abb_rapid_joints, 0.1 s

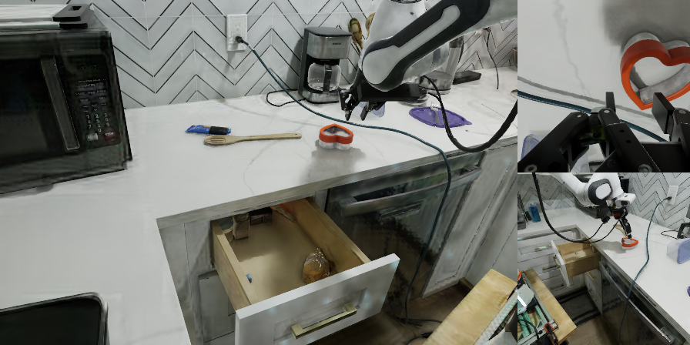R joints 15 2 -33 -129 -12 154 25, 586 -203 99, 33 -23 -92, 55 84 -1, 41. Camera 43 584 465, 66 -54 -53, -61 -79 4
MoveAbsJ [15.2,1.7,-33.3,-129.1,-12.1,153.5,24.7], vmax, fine, tool0;
g_MoveTo 41.1;

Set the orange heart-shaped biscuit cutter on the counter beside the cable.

MoveAbsJ [15.3,-1.0,-33.3,-128.5,-14.0,150.5,26.9], vmax, fine, tool0;
g_MoveTo 40.4;
